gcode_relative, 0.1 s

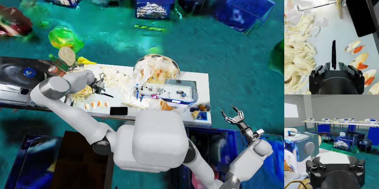R 295 -570 215, 84 47 -26, 49 -87 1, 88. L 378 374 38, -3 -14 -99, -97 23 0, 26. Camera 22 18 1155, 32 2 -95, 9 -100 1

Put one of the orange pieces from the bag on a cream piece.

T1 G91 G1 X0.0 Y0.0 Z0.0 A0.0 B0.0 C0.0 S87.8
T2 G91 G1 X-15.9 Y-22.1 Z4.8 A-3.8 B0.5 C1.9 S26.9
